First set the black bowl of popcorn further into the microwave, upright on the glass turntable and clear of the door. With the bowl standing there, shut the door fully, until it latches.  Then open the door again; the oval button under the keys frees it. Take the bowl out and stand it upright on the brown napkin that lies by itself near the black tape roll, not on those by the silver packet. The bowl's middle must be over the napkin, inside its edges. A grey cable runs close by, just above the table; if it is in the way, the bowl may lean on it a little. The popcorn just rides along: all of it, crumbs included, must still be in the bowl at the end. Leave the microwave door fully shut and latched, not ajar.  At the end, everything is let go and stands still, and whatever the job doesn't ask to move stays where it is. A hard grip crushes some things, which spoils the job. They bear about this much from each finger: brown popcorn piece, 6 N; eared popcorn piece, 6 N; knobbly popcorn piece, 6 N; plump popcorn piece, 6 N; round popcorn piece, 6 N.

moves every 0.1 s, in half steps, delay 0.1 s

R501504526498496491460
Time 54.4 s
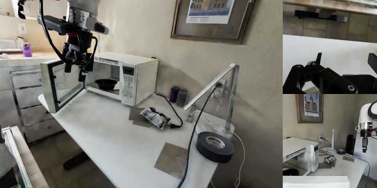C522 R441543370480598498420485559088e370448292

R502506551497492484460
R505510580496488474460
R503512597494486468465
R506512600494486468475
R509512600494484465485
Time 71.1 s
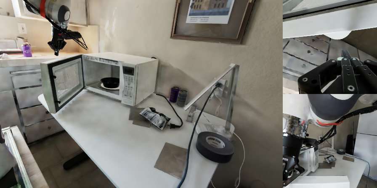C522 R361541483467593517475509404000e414451360

R498554528508498509500
R512546527506498510500
R521530524506496510500
R534508524508496509500
R544496523509496508500
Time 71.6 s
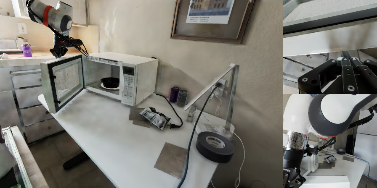C522 R365551483466593517474508404000e416453362

R559486508512500498500
R570484493515506490500
R587484479514512483500
R596482465515514477500
R591482462512514477500
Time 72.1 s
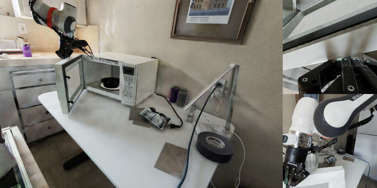C522 R377552481472594522469513406000e416451358

R591480465510514478500
R589480469507514481500
R589478475507512484500
R564478485507508489500
R566480491506506492500
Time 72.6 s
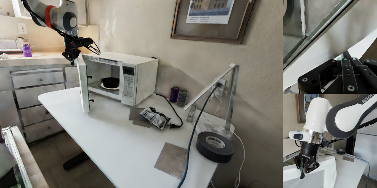C522 R395552473488596524461518410000e408445349

R567480496506504492500
R580480498506504492500
R562480502506502495500
R568480505506502495500
R573480509505502493500
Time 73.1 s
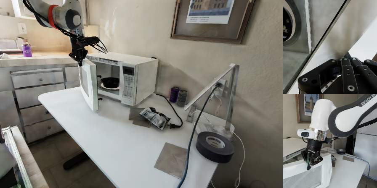C522 R408551470496597524456520413000e404443345

R586480511505502493500
R571482513503498495500
R574482516503500495500
R578480518502500493500
R585478522504502492500
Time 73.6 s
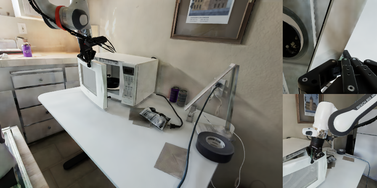C522 R423551468503597524453522415000e405443344

R563478525
R566480528502502496500
R570482530502504496500
R578484530502504496500e545514519
R582488535502504496500
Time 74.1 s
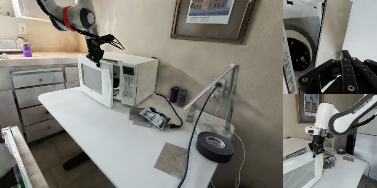C522 R439550467513596523450527417000e408443345

R579490540503504497500
R565492552504502499500
R553496560506500500500
R546498566507498502500
R541498570508498504500
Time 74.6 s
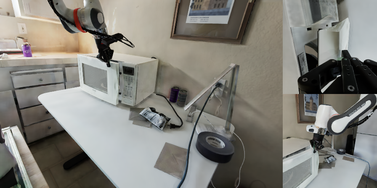C522 R453549470520595524448531420000e413445347

R526500562507496505500
R519500563505496506500
R513500562505496506500
R513496565505496506500
R516494568505494506500
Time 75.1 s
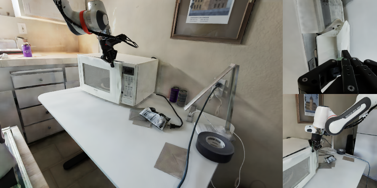C522 R457549473521595524448532421000e418447349

R517492569505494506500
R516492571506494508500
R516492571508494506500
R516494571508496506500
R516494571508496506500
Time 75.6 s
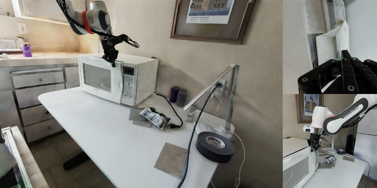C522 R459549476521595524448531420000e420449351

R514494569508496506500
R513494568508494506500
R510494565506494508500
R510490565508494506500
R510490565510494505500
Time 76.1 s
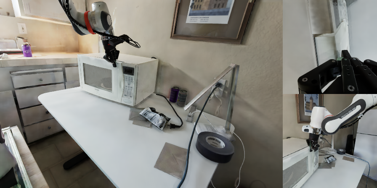C522 R459550477521595522448530420000e421450353

R510490565511494507500
R510490565511494507500
R510490565511494507500
R510490565511494507500
R510492565511494507500
R510490565512494505500
R502494543515502503500
R494498521518512500500
R485504495521520497500
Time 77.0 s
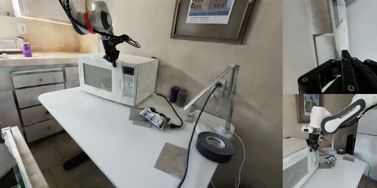C522 R459550478521595522445531422000e420449352

R477508467523526493500
R473510450519524492500
R484526438517524486500
R497542437519526482500
R503546448519522482500
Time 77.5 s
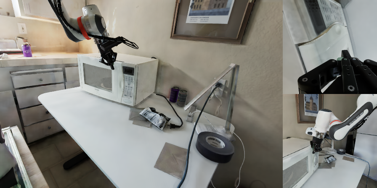C522 R458554469533590528435543437000e415446349

R510560463520518483500
R520566478520514483500
R528574487520512483500
R517562501515508490500
R518570509515506493500
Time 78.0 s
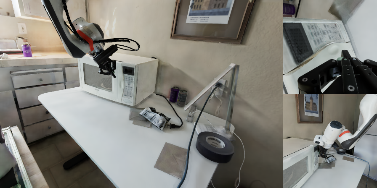C522 R464566460550580532436559451000e415446349

R519578513515506490500
R528588511517506486500
R523574515512504490500
R522578520514500488500
R524580525514496486500
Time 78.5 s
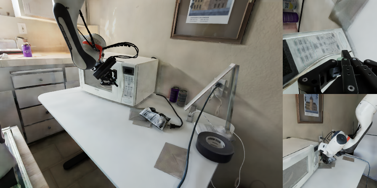C522 R468578456557573537439568459000e420450354

R529590525516492481500
R520578527512492487500
R517586530512486487500
R516590531514480486500e552562555
R516592531514476486500e554566554
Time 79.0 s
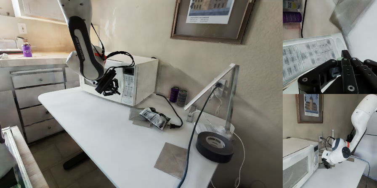C522 R472590455562563547450578462000e427456360

R516596531512476487500
R516596534512476487500
R516578550509480489500
R518562561506486492500
R521542571505492496500
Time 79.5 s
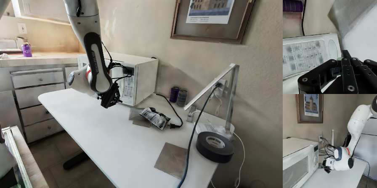C522 R476604456559555559461584462000e434464366

R524528577
R521522571
R516522562
R511526556
R510526552494496500500
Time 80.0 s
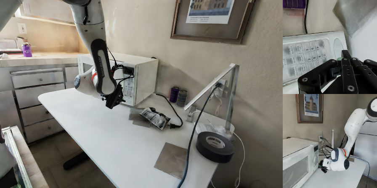C522 R480604464560551561462586465000e437469369

R510528549494496500500
R509528548493496501500
R508530543493498501500
R507532542493498501500
R507532539493498501500
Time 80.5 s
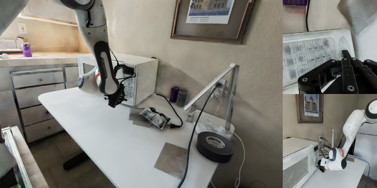C522 R482605468559551562463586464000e438472370

R509530542
R512528548
R514524551
R515520555
R518518558
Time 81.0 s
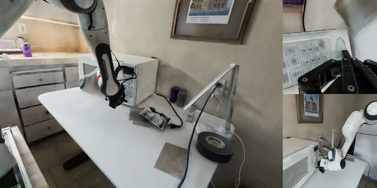C522 R482607469559553561462585463000e439474372

R518516561
R520514564
R518510561
R515508555
R513504552
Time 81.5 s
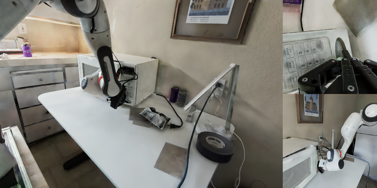C522 R483609471558554561462584462000e440476373

R510502549
R510502549
R510502549
R510502549
R510502549
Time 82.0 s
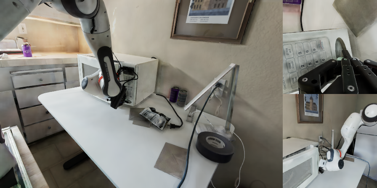C522 R483609471558554561461584462000e440476372

R508494522497502500500
R508486494494504502500
R504474465491508505500
R501464439490510506500
R498454420488512508500
R497458434490508506500
R490432427483514514500
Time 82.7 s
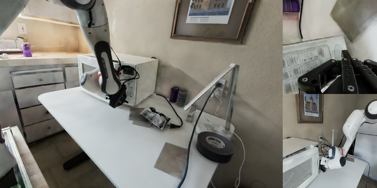C522 R484605463559558555456581462000e437469368

R486408422478518521500
R484372435474522528500
R484358450474520528500
R484378472481514521500
R481392487480506517500
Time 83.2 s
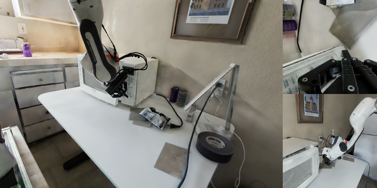C522 R484585451556573538438568461000e428456358

R479422494480500514500
R480426498477498517500
R482432500479496515500
R485420507476490515500
R484428509478486511500
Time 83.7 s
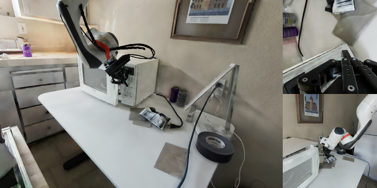C522 R483569451550582528430557458000e418448350

R486412512471482512500
R488434508475484511500
R487412519468478514500
R487390534462472517500
R473380565457466523500
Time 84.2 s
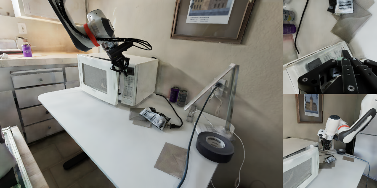C522 R481553451543589517429545446000e412444345

R456378593455464528500
R440416606465468530500
R435456615473472530500
R435492618478476532500
R451514600482480528500
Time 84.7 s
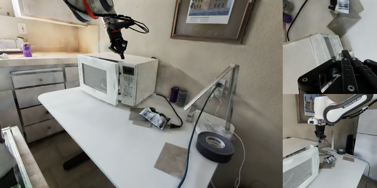C522 R472532463533594503434526429000e412446350

R452520601485482529500
R448520602485482529500
R442516605485482529500
R448540594488484526500
R458564580491486523500
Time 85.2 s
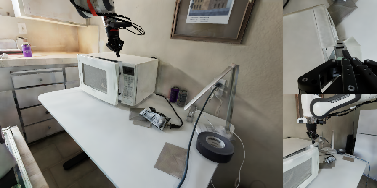C522 R463533476524597497436513424000e419453361

R477590556493488519500
R488600539495490515500
R484582519496492511500e517530530
R477558509501492510500e506510510
R466534497502492509500
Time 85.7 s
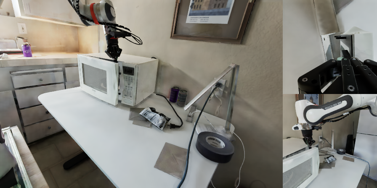C522 R461547479520598493437507422000e422459368

R457520487504494507500
R445512473503494510500
R435506466503494513500
R420506458504494517500
R407506456504492520500
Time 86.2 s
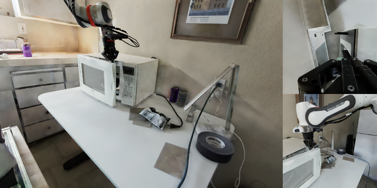C522 R454548475518598493438506422000e419456364

R404508455504492523500
R400508459505488522500
R397506462507486523500
R394506464508484522500
R420504474507484518500
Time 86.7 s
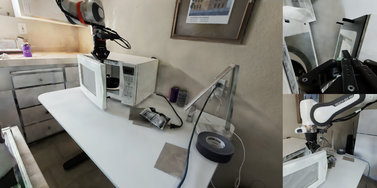C522 R437549468509599495439501421000e413450357

R419504479509482516500
R413504484510480518500
R400504488511478519500
R416502490510480515500
R411500494510480515500
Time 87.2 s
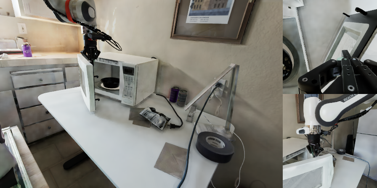C522 R423549463503600498444500417000e407446351

R407500498513480515500
R398500503514478517500
R415500504513480515500
R411498510513478515500
R408496518513478515500
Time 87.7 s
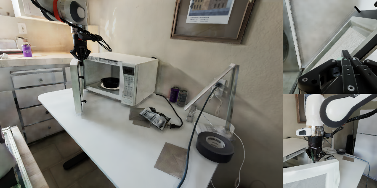C522 R409549462497600503449501414000e402443348

R396496523514476517500
R412498523513480515500
R407498529513478515500
R405496536514476517500
R403496540516476518500
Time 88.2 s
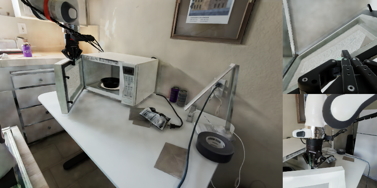C522 R395549464492599508456503410000e399443347

R397496551517476520500
R392498558518476519500
R399502560518476519500
R452506554521488509500
R506510547523502499500
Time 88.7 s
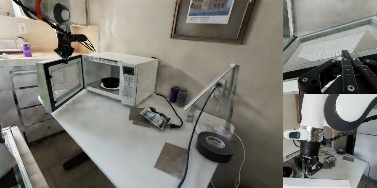C522 R382549470487598515464510407000e398443348

R535510538519508494500
R558520535521516485500
R565528534525522476500
R567534535528526471500
R563540533528528471500
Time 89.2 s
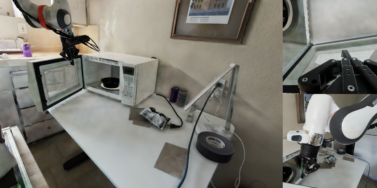C522 R395553475504596529454527415000e400443349

R558544535529528473500
R559546539529528473500
R560552543529526475500
R560554549529524475500
R537544547521516485500
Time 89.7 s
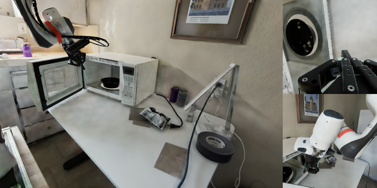C522 R411560477533585542448553433000e402445352

R529546565521504488540
R528550579521494488540
R534558592523490483537
R523556580515490490527
R517562588515484493518
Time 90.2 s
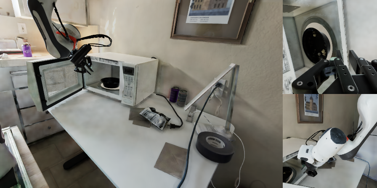C522 R420567483543574553454568443032e405449360

R513562596516478491508
R515562601518474490500
R507558586513478494500
R502556580510480497500
R500550574509480498500
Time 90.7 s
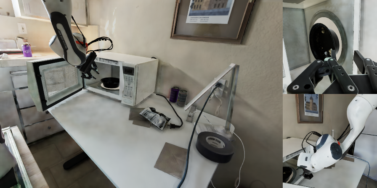C522 R425574493542565564465576446041e410456370

R499544569509482498500
R501540562507484499500e517550551
R500538555506486500500e516546544
R497534549504488499500
R493532548503488500500
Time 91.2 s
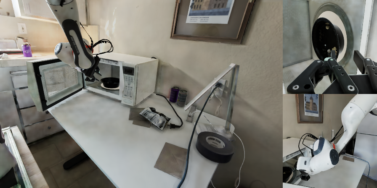C522 R428578500539559570472580448041e412461375

R491532545503490500500
R492532543503490500500
R494532542503490500500
R494528536503492500500
R493524532501494502500
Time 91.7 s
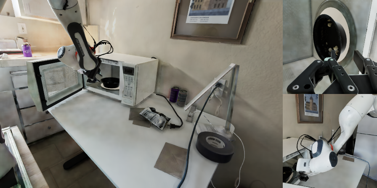C522 R428580503536557574475582449041e413464377

R494522526
R492518525
R494518524
R494518524
R493518522
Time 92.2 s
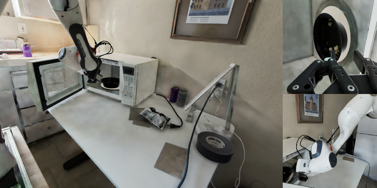C522 R428581504536557574475582449041e414465379

R493516516
R495510510
R498502504
hold
R502494496
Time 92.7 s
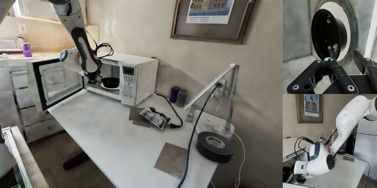C522 R427583507535557574475582449041e415468381

R500496494
R499496493
R498496494
R498496494
R500496494
R500496494
R500496494
R500496494
R500496494
R500498494
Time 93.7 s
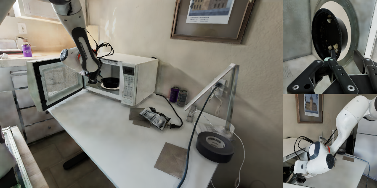C522 R427583507534557575475582448041e415468381

R500500494
R500500494
hold
hold
hold
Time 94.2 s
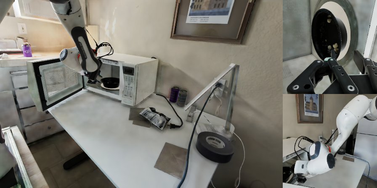C522 R427583506534558574476582448041e415467380

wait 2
R509514516
R516524531
R523538549
R526550567
R524558574
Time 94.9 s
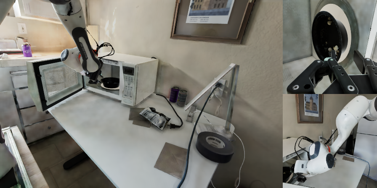C522 R430584508535557574475582448041e416470382

R521560574
R516560571
R514556569
R508544556
R506538550
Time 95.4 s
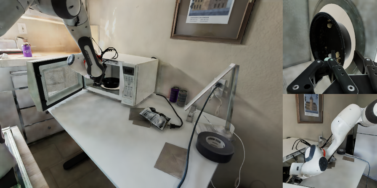C522 R434591516536557574475582449041e418478387

R503534547
R501528538
R499524533
R496522527498496501460
R495520522498496501460
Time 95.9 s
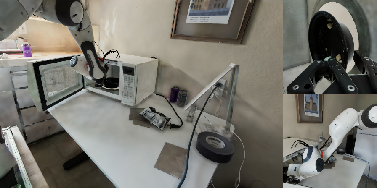C522 R435593520536557574475582449037e419483390

R494518521500496500463
R494518518500498500474
R494516518500498500484
R495514512500498500491
R497514505498498501491
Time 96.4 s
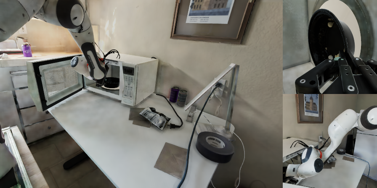C522 R435593522535557574476582449009e419485391

R499514498498500501491
R499514496
R499514493
R498514491
R499514490
